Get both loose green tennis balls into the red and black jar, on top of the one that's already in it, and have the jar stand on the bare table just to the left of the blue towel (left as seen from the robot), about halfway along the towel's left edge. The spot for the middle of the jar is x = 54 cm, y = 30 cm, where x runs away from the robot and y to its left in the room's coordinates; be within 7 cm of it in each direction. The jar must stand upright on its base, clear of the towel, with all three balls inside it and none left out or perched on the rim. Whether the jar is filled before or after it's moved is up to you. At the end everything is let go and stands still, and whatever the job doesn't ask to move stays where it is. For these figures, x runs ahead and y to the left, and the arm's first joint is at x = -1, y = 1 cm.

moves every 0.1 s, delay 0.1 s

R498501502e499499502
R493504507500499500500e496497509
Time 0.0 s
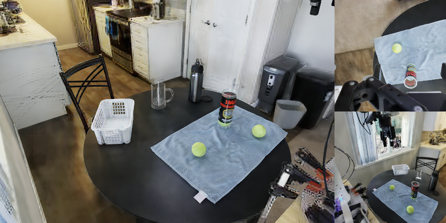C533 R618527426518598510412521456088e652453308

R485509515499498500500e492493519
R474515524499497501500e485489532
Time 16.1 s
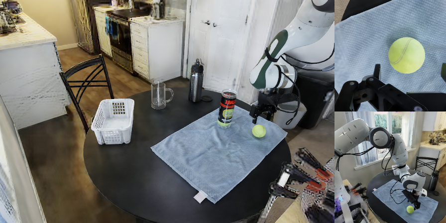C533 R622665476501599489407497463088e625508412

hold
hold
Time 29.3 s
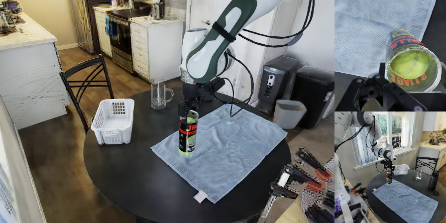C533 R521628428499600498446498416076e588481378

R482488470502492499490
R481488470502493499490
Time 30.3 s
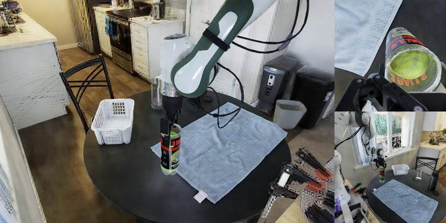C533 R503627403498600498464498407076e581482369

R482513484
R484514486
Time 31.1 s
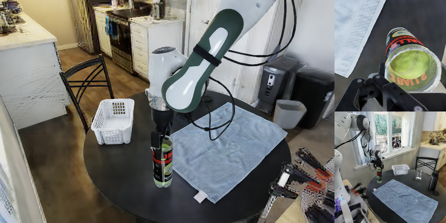C533 R498635396500600497465497406076e576488368

R496506504503501499490
R495506504503501500490
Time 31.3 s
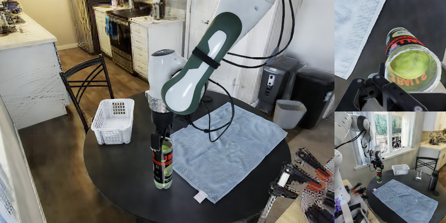C533 R498637395500600497465497406076e575489368

R495505504503501500490
R496502505503501500490
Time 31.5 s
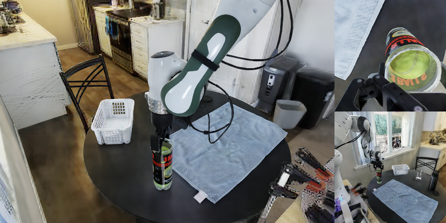C533 R497638395500600497465497406076e575490368

R497500505503501499490
R498501505503501499490
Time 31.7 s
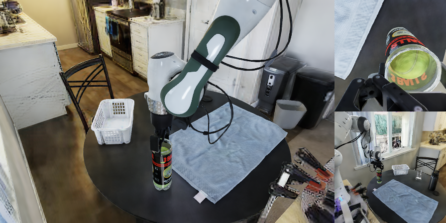C533 R497638395500600497465497406076e575490368

R498501505503501499490
R499501505503501499490
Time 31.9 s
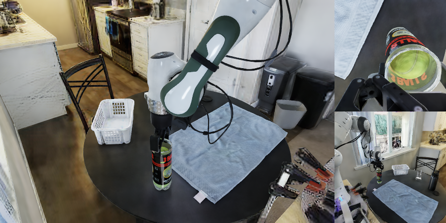C533 R497638395500600498465498406076e575490368

R499501504
R500500503
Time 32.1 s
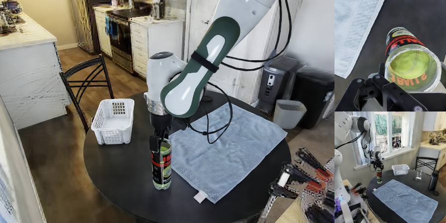C533 R496638396500600499465499406076e574491368

R501500502
R501500502
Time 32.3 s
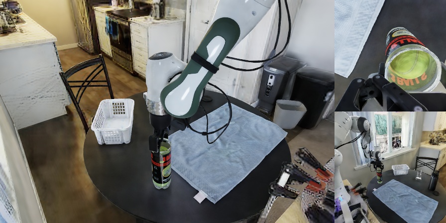C533 R496638396500600500465500406076e574491368

R502500501
hold
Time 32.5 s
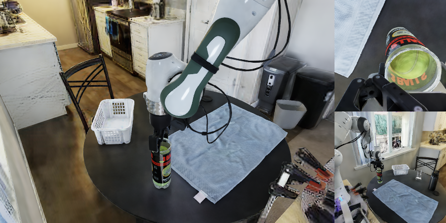C533 R496638396500600500465500406076e574491368

hold
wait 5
R501500499500500500514
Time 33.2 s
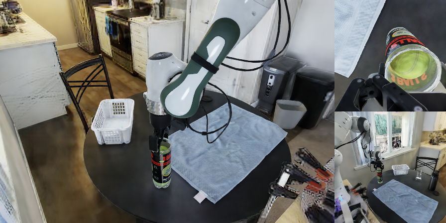C533 R496638396500600500465500407076e574491368

R501500499500500500512
R501499499500500500512
